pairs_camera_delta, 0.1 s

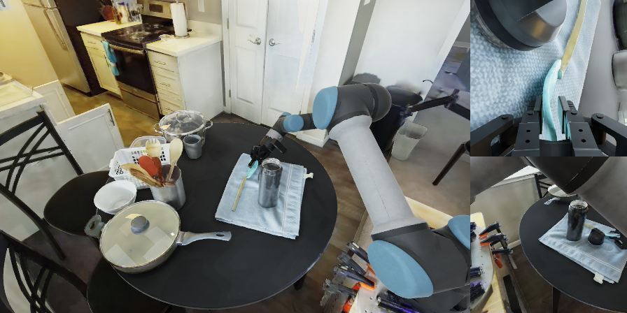R 86 43 1189, -60 80 -3, -63 -50 -60, 16. Camera 826, -1 -77 -64

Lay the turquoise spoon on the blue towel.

position x=+25 y=-32 z=-8 rotation rx=+1.3 ry=+1.3 rz=-1.0 grip=+19
